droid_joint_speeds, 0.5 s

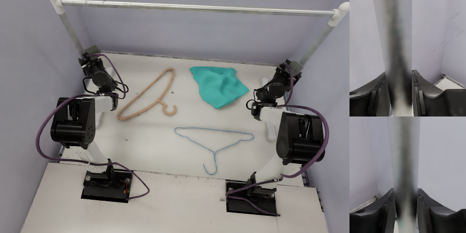R joints -2 103 51 79 45 -21, 455 -440 277, 62 -72 32, -76 -64 3, 23. L joints 2 101 48 77 -45 19, 445 452 263, 62 73 29, 77 -64 -3, 22. Camera -105 25 856, 46 2 -89, 9 -100 2

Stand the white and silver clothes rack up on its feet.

[-0.01, 0.00, 0.00, 0.01, -0.02, 0.00, 1.00, 0.00, 0.00, 0.00, 0.00, 0.02, 0.01, 1.00]
